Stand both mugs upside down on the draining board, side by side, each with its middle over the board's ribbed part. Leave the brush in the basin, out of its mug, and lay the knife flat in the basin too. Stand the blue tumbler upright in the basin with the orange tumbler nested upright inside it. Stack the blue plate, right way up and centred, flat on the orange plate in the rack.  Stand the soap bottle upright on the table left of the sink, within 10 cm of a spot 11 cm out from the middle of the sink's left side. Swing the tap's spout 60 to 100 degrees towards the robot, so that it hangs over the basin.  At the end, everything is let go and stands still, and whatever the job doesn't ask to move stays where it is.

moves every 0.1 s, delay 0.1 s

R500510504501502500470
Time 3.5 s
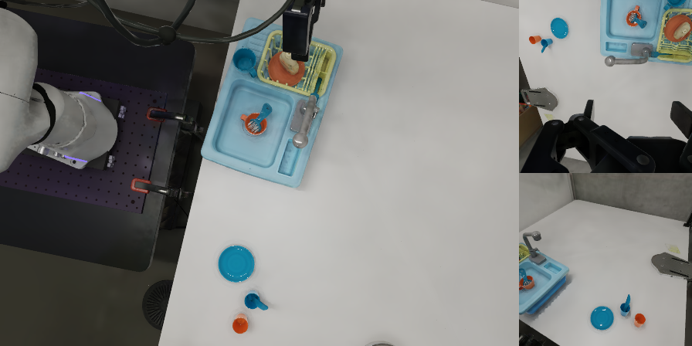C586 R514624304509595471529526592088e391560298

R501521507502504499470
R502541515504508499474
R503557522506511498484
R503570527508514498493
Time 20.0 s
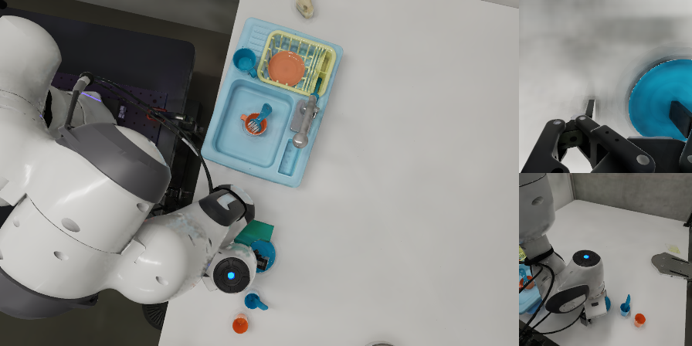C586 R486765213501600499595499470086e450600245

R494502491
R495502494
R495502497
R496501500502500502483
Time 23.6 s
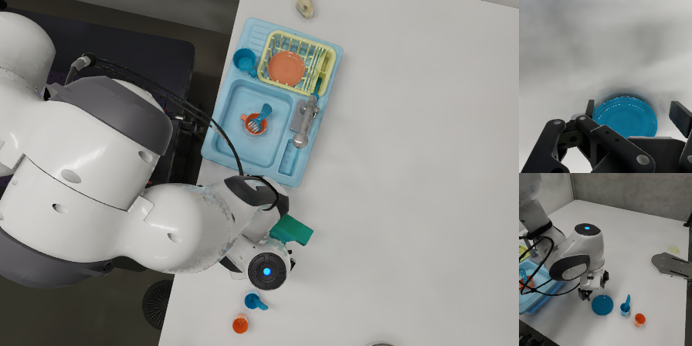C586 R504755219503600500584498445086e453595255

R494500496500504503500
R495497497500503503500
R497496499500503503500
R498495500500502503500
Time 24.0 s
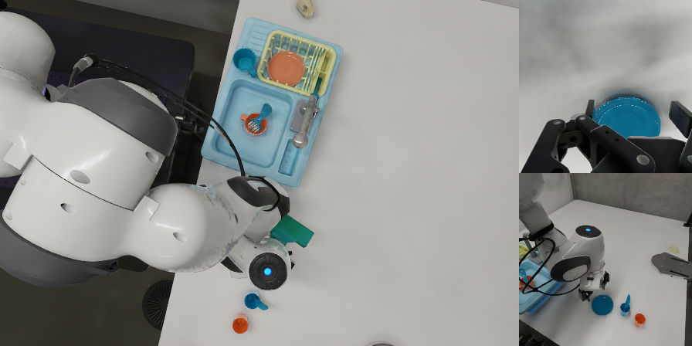C586 R504757218502600500582498443086e454597255

R498495500
R499495501
R499495502
R498496501
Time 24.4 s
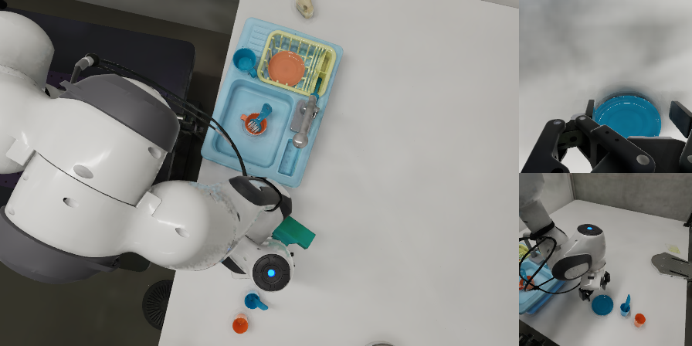C586 R503756217500600500581500441086e454597256

R498496501
R498496500
R498497500
R498498501
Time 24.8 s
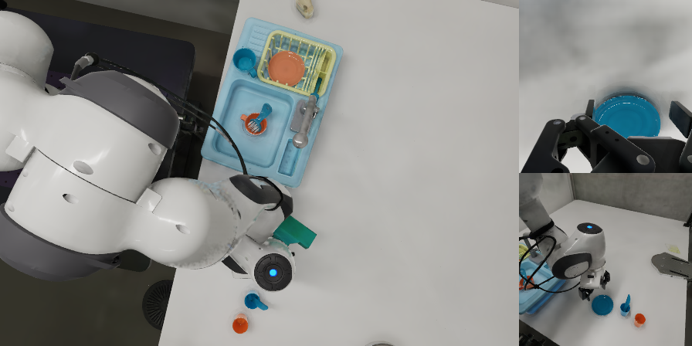C586 R504756217500600500581500441086e455596256

R497499501
R497500501
R497500501
R498500501
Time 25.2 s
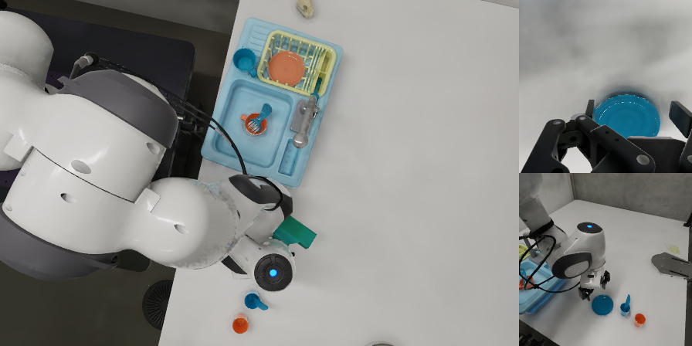C586 R503755218499600500581501442086e454596256

hold
hold
R502508498
R503517497
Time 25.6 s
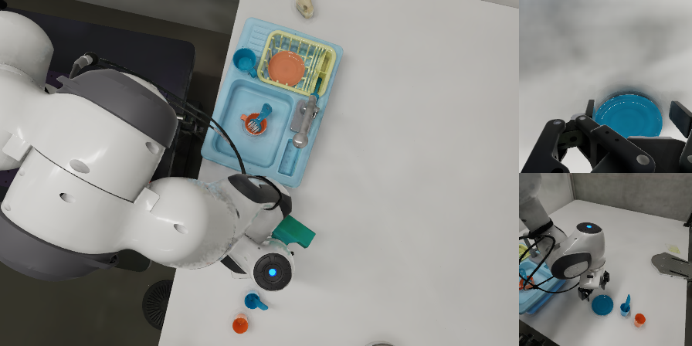C586 R503755218499600500581501442086e454596256

R503524497
R504531497
R505532496
R508531495
R510525495499501497500
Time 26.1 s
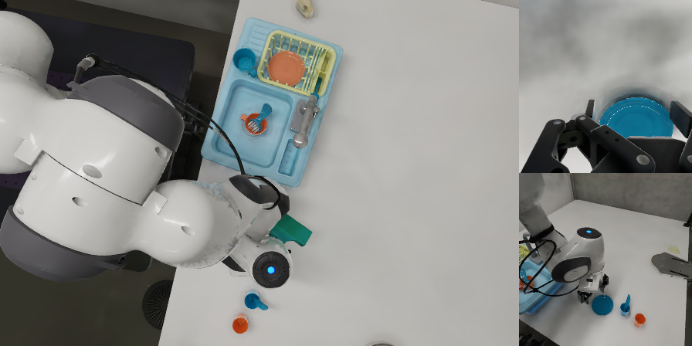C586 R501760219497600501581503442086e456598256

R511519495499501497500
R512514496499501497500
R512512496500500497500
R511511496500500497500
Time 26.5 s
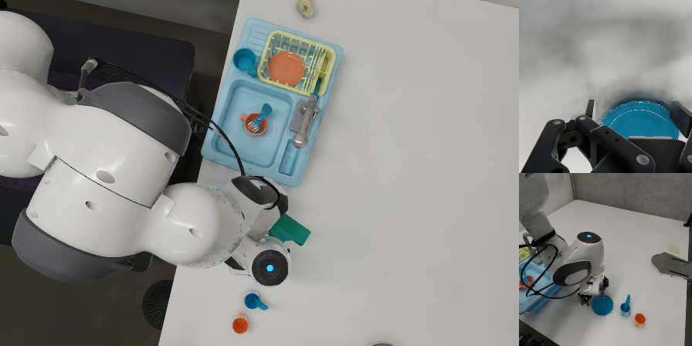C586 R501763218497600500581502442086e457601255

R511511497
R508511497
R505509498
R503506499
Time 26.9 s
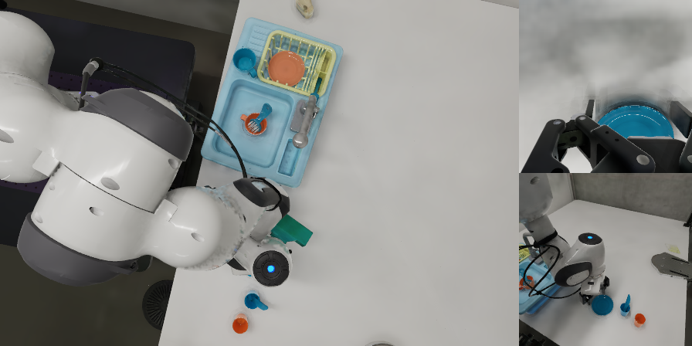C586 R503764218499600500581501441086e457603254

R502502499
hold
R500497500
R499498501
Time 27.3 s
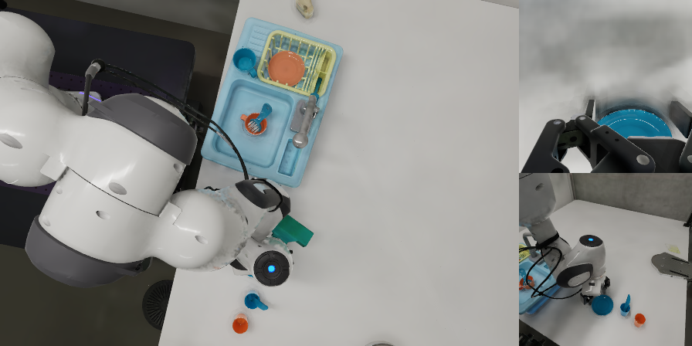C586 R504766217500600500581500441086e458604253

R498498501
R498498501
R498498501
R498498502
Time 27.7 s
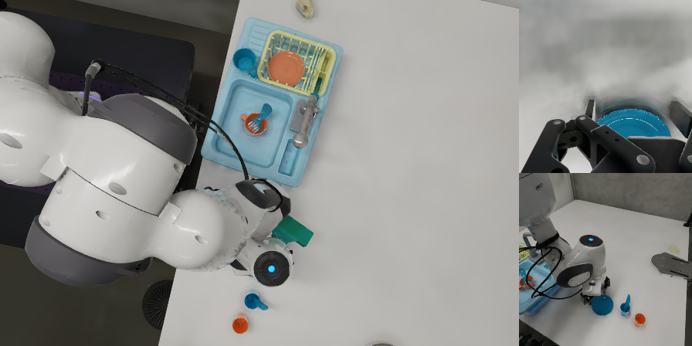C586 R504766217500600500581500442086e458604253

R498498502
R498498502
R496498499
R495498496
R493498494
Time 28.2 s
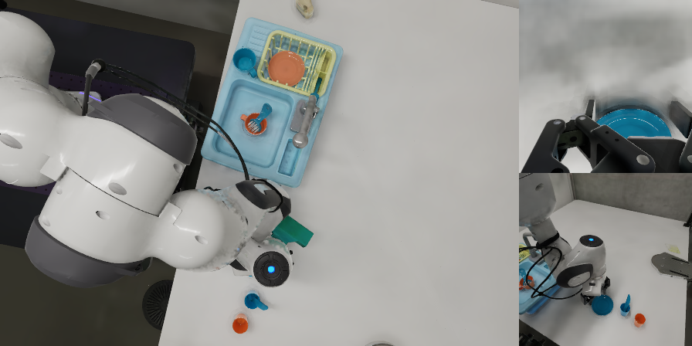C586 R504766217500600500581500442086e458604253

R491498492
R491498492
R491498492
R492497493
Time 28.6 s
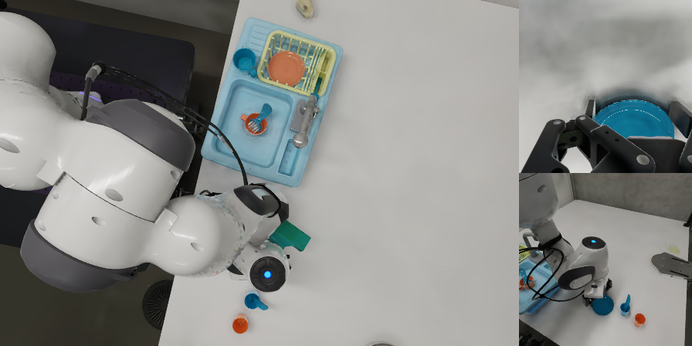C586 R502766214500600500581500441086e457604251

R492497493
R494497496
R496497499
R497497501500500500483
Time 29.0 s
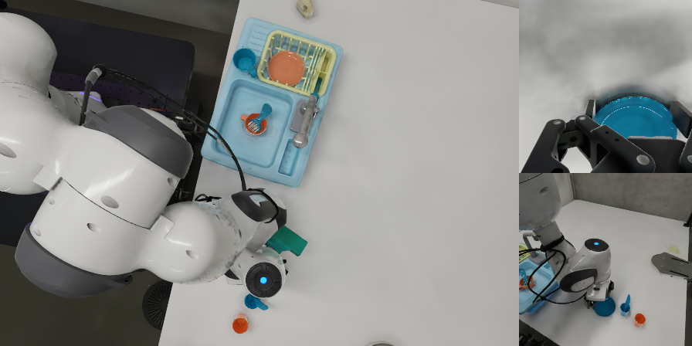C586 R500766212500600500581500441086e456604250

R498497502500500500483
R498497502500500500484
R498498502500500500485
R498498501500500500486
